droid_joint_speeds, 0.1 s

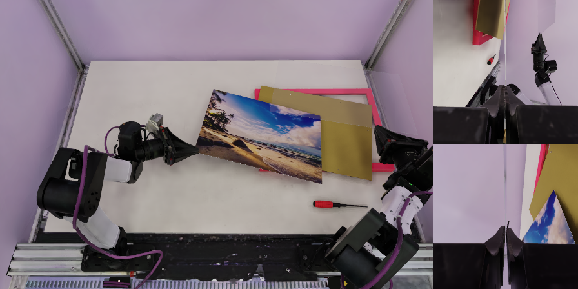R joints -47 61 27 15 -41 79, 303 -425 215, 97 -7 -25, -25 3 -97, 1. L joints -10 94 28 44 55 -76, 292 96 133, 39 -89 -22, 16 -17 97, 1. Camera -178 16 968, 50 1 -86, 0 -100 -1

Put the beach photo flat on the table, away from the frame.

[0.00, 0.00, 0.00, 0.00, 0.00, 0.00, 1.00, 0.54, -0.40, 0.11, -1.05, 0.39, 0.64, 1.00]
